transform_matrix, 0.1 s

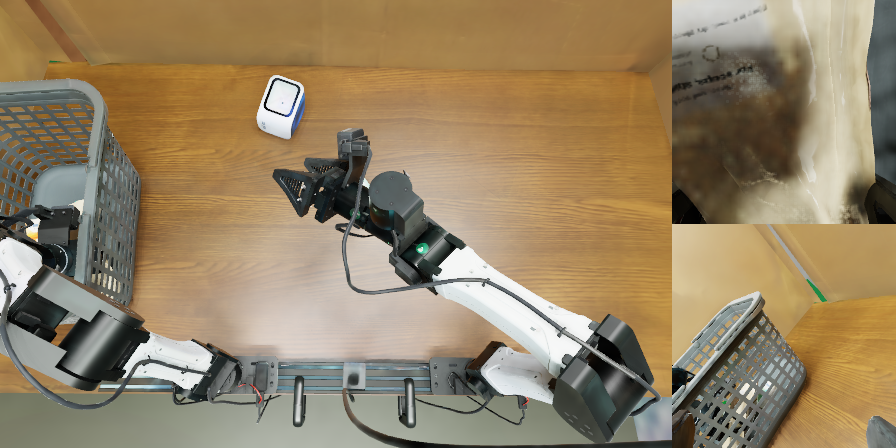R 309 104 315, 55 82 -13, 57 -49 -66, 78. L 224 549 86, 31 7 -95, 16 -99 -2, 74. Camera 11 48 914, 33 -1 -94, 1 -100 1
right matrix: 0.605 0.573 0.553 0.309 -0.290 -0.488 0.823 0.104 0.742 -0.658 -0.129 0.315; gripper: 0.078
left matrix: 0.935 0.163 0.315 0.224 0.149 -0.987 0.068 0.549 0.322 -0.017 -0.947 0.086; gripper: 0.074

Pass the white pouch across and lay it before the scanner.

right matrix: 0.606 0.572 0.553 0.310 -0.290 -0.488 0.823 0.104 0.741 -0.659 -0.130 0.315; gripper: 0.077
left matrix: 0.934 0.164 0.318 0.220 0.149 -0.986 0.069 0.552 0.325 -0.017 -0.946 0.117; gripper: 0.070
